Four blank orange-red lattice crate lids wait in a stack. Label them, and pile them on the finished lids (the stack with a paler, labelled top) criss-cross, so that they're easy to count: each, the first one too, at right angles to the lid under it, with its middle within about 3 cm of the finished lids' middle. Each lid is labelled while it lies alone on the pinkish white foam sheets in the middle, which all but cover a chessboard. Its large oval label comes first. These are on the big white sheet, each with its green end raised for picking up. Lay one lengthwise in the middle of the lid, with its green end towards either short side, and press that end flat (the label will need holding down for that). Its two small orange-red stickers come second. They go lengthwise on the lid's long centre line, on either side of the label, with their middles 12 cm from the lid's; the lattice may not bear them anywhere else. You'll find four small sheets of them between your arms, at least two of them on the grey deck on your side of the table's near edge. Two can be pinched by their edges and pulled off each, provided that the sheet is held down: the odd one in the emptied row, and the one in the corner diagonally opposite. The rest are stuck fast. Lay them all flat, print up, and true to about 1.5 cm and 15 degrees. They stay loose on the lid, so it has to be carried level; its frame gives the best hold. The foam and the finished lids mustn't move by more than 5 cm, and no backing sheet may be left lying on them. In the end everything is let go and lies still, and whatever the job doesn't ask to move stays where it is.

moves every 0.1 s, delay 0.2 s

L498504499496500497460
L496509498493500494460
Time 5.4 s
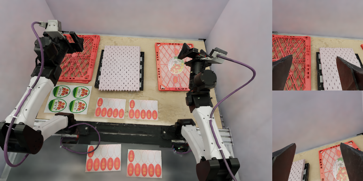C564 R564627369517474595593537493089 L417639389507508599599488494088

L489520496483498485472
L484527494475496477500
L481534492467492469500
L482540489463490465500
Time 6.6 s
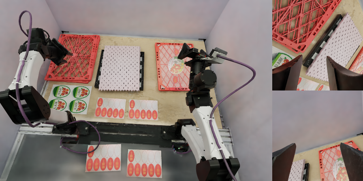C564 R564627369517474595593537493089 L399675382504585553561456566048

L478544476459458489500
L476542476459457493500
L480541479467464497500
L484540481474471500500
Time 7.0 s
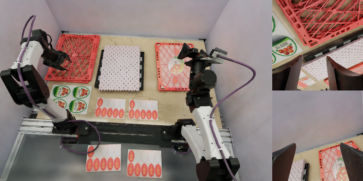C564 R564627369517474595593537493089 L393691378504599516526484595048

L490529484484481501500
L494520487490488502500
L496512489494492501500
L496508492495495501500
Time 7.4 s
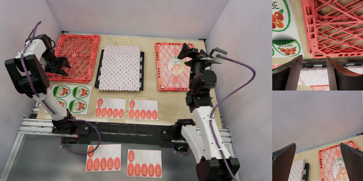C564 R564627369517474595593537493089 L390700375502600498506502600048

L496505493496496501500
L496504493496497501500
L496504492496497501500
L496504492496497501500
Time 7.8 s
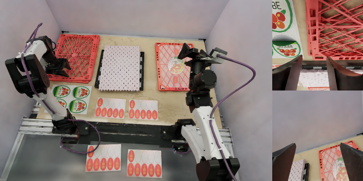C564 R564627369517474595593537493089 L390701375502600498504502600048

L497504492496498500500
L499503493496499500500
L500502495497500500500
L501501496
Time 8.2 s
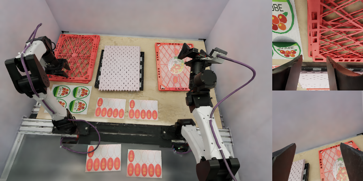C564 R564627369517474595593537493089 L389702375501600496501504600048

L501499497
L502499498
L502499499
hold
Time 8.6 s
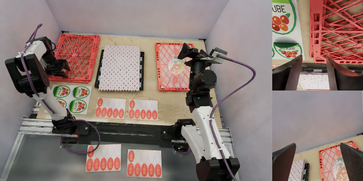C564 R564627369517474595593537493089 L389702374501600494501506600048

hold
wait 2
L498515507502500500500
L494532514504500501500
L495538513503500501500
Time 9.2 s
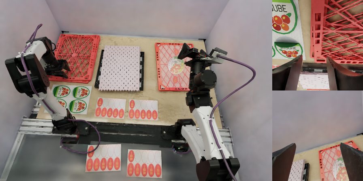C564 R564627369517474595593537493089 L389704373501600493501507600048

L496536512503500501500
L496524510503500501500
L497516508503500501500
L497510507
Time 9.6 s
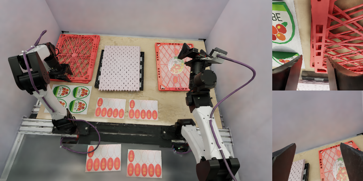C564 R564627369517474595593537493089 L389714373502600491501509600048

L498507505
L498504505
L498503505
L498503505
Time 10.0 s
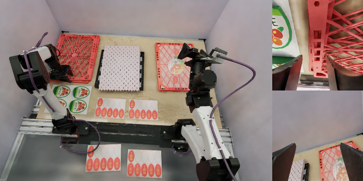C564 R564627369517474595593537493089 L389716374502600492501508600048

L498503504
L498502504
L499502503
hold
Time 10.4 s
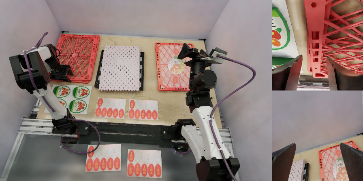C564 R564627369517474595593537493089 L389716375501600493501507600048

hold
hold
hold
hold
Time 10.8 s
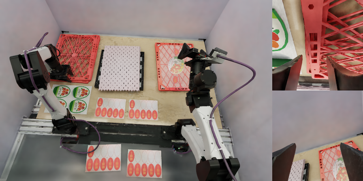C564 R564627369517474595593537493089 L388717375501600494501506600048

L500499500500500500461
L500499499500500500461
L500499500500500500474
L500499499500500500491
L500499499500500500491
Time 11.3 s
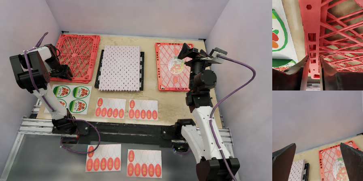C564 R564627369517474595593537493089 L388717375501600494501506600019

L500499500500500500491
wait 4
L500493500
L500487500
L500478500
L500469500
L499459496501507500490
L499451493502513500490
L498457490503525501490
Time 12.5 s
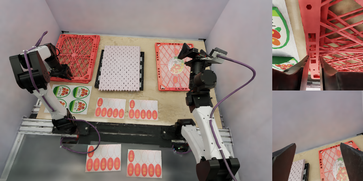C564 R564627369517474595593537493089 L389712374502600491503509600019

L496465489504534501490
L497476491504541501490
L497482494503545501490
L499484504504547501490
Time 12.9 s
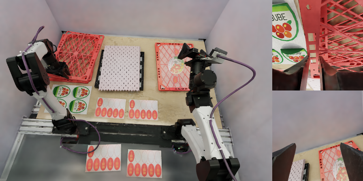C564 R564627369517474595593537493089 L388706370500600490525509596019

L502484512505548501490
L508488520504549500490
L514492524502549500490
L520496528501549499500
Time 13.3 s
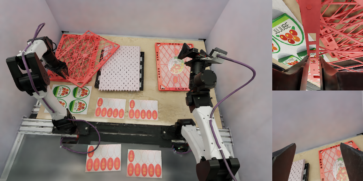C564 R564627369517474595593537493089 L387702372496600494562507578012

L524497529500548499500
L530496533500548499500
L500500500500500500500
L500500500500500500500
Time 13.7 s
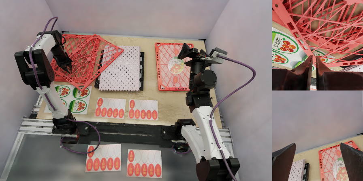C564 R564627369517474595593537493089 L396702383494600497591507541006

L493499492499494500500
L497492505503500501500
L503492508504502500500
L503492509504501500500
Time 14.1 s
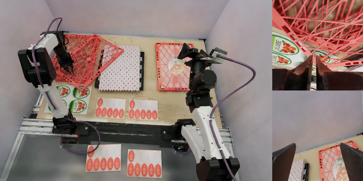C564 R564627369517474595593537493089 L394704380494600493589508544006

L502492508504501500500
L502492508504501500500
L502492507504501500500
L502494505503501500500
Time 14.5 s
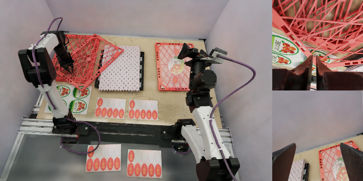C564 R564627369517474595593537493089 L394704380494600494590508544006

L501495503
L501496502
L500496502
L500496502
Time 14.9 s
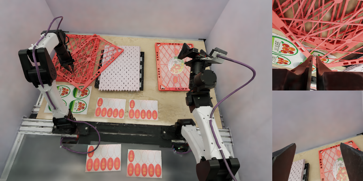C564 R564627369517474595593537493089 L395703381494600495590508543006

L500497502
L500498501
hold
hold
hold
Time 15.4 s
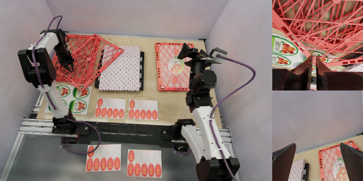C564 R564627369517474595593537493089 L394702382494600496590507544006

hold
L502492500500501500500
L504483500500502500500
L529477511500519499500
L554476519500535498500
L579480525499551498540
L591491526497559498540
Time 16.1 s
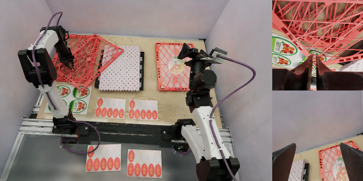C564 R564627369517474595593537493089 L400694387493600503594506533006

L589501523496561499530
L584504521497561501500
L566512516495552502500
L552521513493544503500
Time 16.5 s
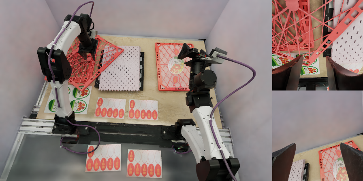C564 R564627369517474595593537493089 L436686400500599516594505466048

L525532502489528504500
L504538493486515505500
L491531487487507505500
L491521491491503503500
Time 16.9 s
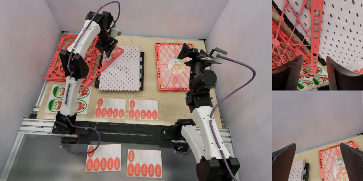C564 R564627369517474595593537493089 L449690404503599514580506441048

L493519493492502502500
L493518494493501502500
L493517495493500502500
L494517494493500502500
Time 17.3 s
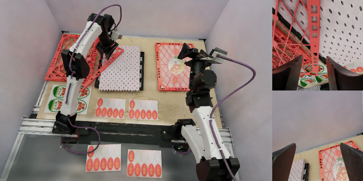C564 R564627369517474595593537493089 L448691403502599512579506439048

L494516495494500501500
L496515496494500501500
L498511497496500501500
L501505500
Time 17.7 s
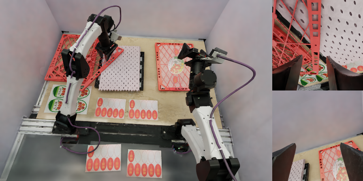C564 R564627369517474595593537493089 L446694402501600508579504439048

L502497501
L502494501
L502494501
L502494502
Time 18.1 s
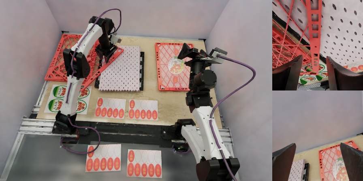C564 R564627369517474595593537493089 L446697401500600505579503439048

L502494501
L502494501
L502496500
L501497500
L500497500
hold
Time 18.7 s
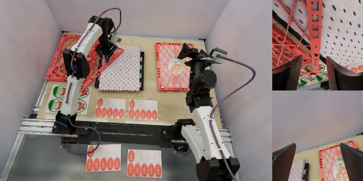C564 R564627369517474595593537493089 L446696402500600506579504439048

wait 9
L500513498
L499527496499500499500
L500533498
L503532507503500498500
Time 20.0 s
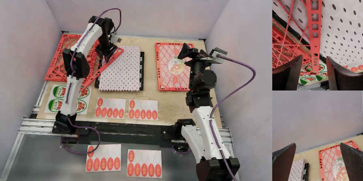C564 R564627369517474595593537493089 L445700398499600501579502438048

L505525513505501497500
L504518512505501498500
L504509511505501498500
L502505509504501498500
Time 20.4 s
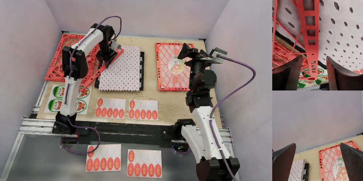C564 R564627369517474595593537493089 L445707398499600501579501438048

L502502506503501499500
L501501504
L500501503
L500501503
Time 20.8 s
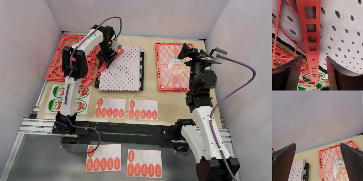C564 R564627369517474595593537493089 L446708400500600503579502438048

L500501503
L500500502
hold
hold
